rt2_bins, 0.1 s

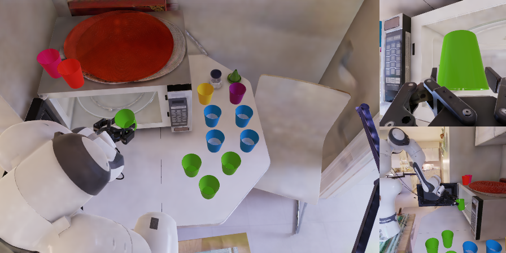R 549 89 185, 77 -49 -40, 54 84 -1, 73. Camera -96 -73 1093, 54 -7 -84, -13 -99 0

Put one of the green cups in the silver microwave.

0 141 124 126 128 128 128 157
